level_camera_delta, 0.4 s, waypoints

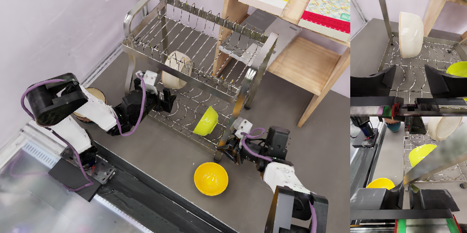R 148 877 407, -80 30 51, 54 2 84, 13. L -45 880 627, 49 17 85, 87 -15 -47, 83. Camera 984, 0 86 51, 100 0 0

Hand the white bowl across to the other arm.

R500500500500500500487 L523493528502502501501
